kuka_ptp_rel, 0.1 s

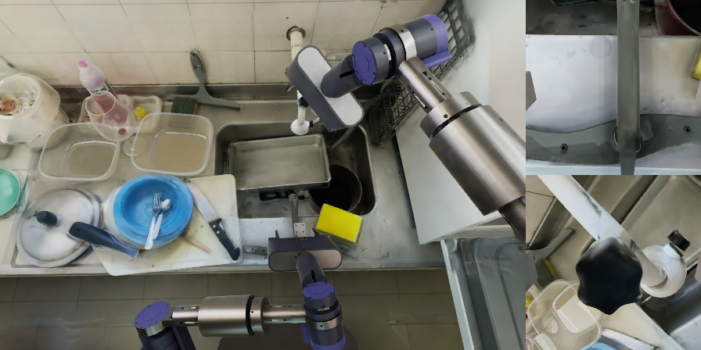R joints 19 104 75 25 18 59 72, 725 5 316, 41 13 -90, -67 -63 -39, 90. L joints 42 100 -26 -83 -9 107 -81, 477 13 73, 50 2 -86, 4 -100 0, 90. Camera 318 110 914, 37 -1 -93, -1 -100 1

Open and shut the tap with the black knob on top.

L: PTP_REL {A1 -0.08, A2 0.11, A3 0.06, A4 0.19, A5 -0.03, A6 -0.04, A7 -0.11}
